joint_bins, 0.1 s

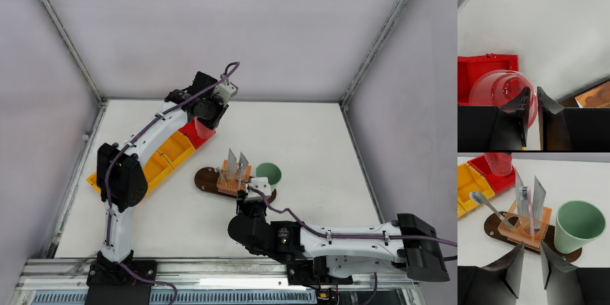R joints 81 68 37 -5 70 34, 198 -69 183, 98 11 -19, 11 -99 -1, 26. L joints -30 122 117 -45 5 12, 465 27 181, 52 -40 -75, -68 -73 -8, 9. Camera -115 3 862, 55 -3 -83, -1 -100 3

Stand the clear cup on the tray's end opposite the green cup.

128 128 128 128 128 128 73 129 121 115 133 139 139 0
